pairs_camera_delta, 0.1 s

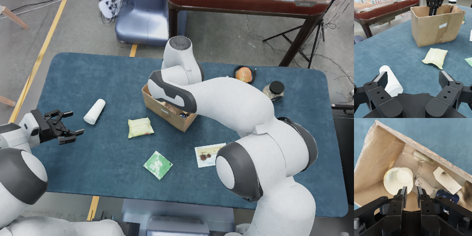R -40 -107 1075, -15 39 91, 98 18 9, 18. L -396 17 989, 67 -25 70, 60 73 -31, 85. Camera 1087, 1 -40 -92

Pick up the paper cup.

R: position x=-1 y=+1 z=+4 rotation rx=+0.3 ry=+0.2 rz=+0.0 grip=+1 | L: rotation rx=+0.1 ry=+0.0 rz=+0.0 grip=+1
